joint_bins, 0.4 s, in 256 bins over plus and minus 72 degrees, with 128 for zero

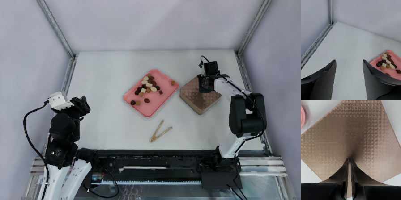R joints 6 99 64 -24 0 2, 395 -265 82, 53 5 -84, 9 -100 -1, 0. L joints -13 17 37 -23 -26 -12, 214 327 303, 97 23 -5, 23 -95 21, 53. Camera -171 -3 957, 50 3 -87, 0 -100 -3

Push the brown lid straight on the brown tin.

128 115 127 121 128 128 115 128 128 128 128 128 128 152
